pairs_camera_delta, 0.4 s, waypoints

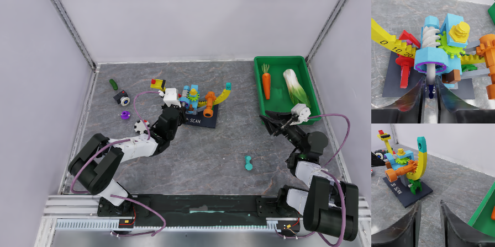R 293 -34 856, -64 -72 26, 77 -58 28, 24. L -14 -66 971, 23 -70 67, 94 0 -33, 11. Camera 948, -4 -48 -88

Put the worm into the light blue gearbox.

R: position x=+0 y=+0 z=+0 rotation rx=-0.1 ry=+0.0 rz=+0.0 grip=-1 | L: position x=+0 y=+0 z=+0 rotation rx=+0.0 ry=-0.1 rz=+0.2 grip=+13
